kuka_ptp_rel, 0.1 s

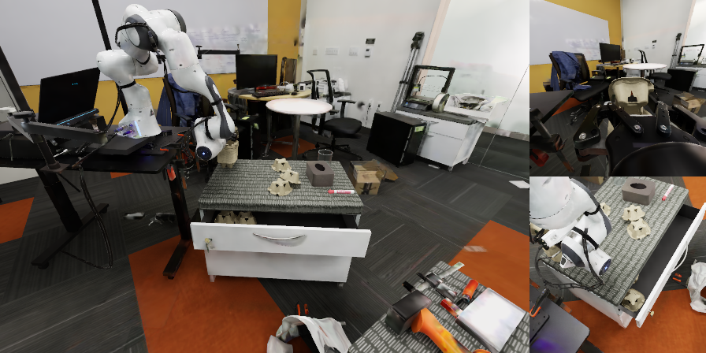R joints -33 53 14 -124 63 102 11, 396 145 202, -2 100 -4, 100 2 -8, 72. Camera 817 -1062 598, -15 87 -47, 99 17 0

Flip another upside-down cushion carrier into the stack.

PTP_REL {A1 -0.02, A2 0.09, A3 -0.04, A4 0.00, A5 0.06, A6 0.07, A7 0.04}
GRIP(71.2)
